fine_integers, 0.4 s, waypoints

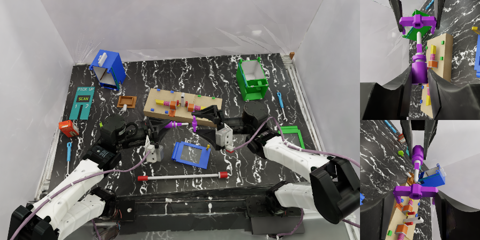R 234 -25 241, -1 100 -4, 53 4 85, 62. L 228 71 242, 28 -94 -17, -53 -1 -85, 22. Camera -184 18 967, 51 1 -86, -2 -100 -3
23416,-2540,24068,-5481,-19502,-18613,6220,22753,7113,24172,9152,-21000,19203,2166

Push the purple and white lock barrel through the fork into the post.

23457,-2391,24136,-5324,-19479,-18663,4864,22784,7094,24255,9148,-21044,19118,756
